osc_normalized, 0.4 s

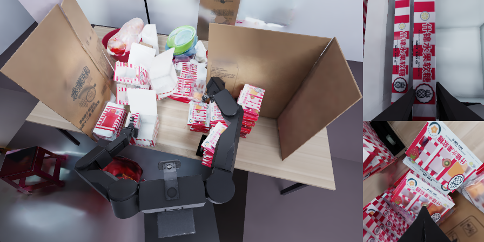R 597 -308 314, -6 12 -99, 88 47 0, 0. L 529 263 136, 51 -6 -86, -22 -97 -7, 24. Camera -158 -43 1390, 50 -3 -86, -11 -99 -2

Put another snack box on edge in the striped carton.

[-0.001, 0.001, -0.005, 0.012, -0.004, 0.004, 0.99, 0.001, 0.003, -0.059, -0.052, 0.007, -0.004, 0.70]
